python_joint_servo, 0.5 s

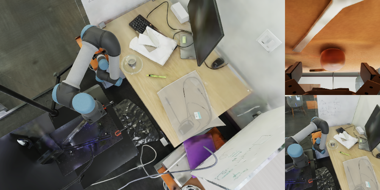R joints -151 -10 116 -240 -52 -212, 317 502 -126, 19 80 -56, -97 22 0, 85. Camera 104 -432 1309, 19 24 -95, 79 -61 0
arm.servo_j([-2.634, -0.178, 2.022, -4.193, -0.911, -3.700])
arm.gripper.move(0.085)

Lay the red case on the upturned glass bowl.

arm.servo_j([-2.628, -0.177, 2.012, -4.189, -0.915, -3.693])
arm.gripper.move(0.081)
